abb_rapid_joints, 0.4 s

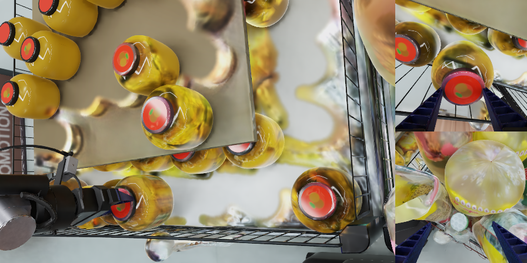R joints 78 -77 -81 -101 49 -70 35, 248 -508 1103, 49 28 -82, 51 -86 1, 103. L joints 93 112 71 -123 91 54 36, 232 389 901, 1 0 -100, 35 -94 1, 68. Camera 272 -239 1547, 13 53 -84, -5 -84 -54
T_ROB_R: MoveAbsJ [77.6,-77.3,-80.9,-101.3,49.0,-69.6,35.4], vmax, fine, tool0;
T_ROB_R: g_MoveTo 103.4;
T_ROB_L: MoveAbsJ [92.8,112.3,71.4,-123.3,91.1,53.5,36.3], vmax, fine, tool0;
T_ROB_L: g_MoveTo 67.5;

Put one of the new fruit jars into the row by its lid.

T_ROB_L: MoveAbsJ [100.7,123.2,65.7,-116.5,82.9,41.2,30.5], vmax, fine, tool0;
T_ROB_L: g_MoveTo 54.2;
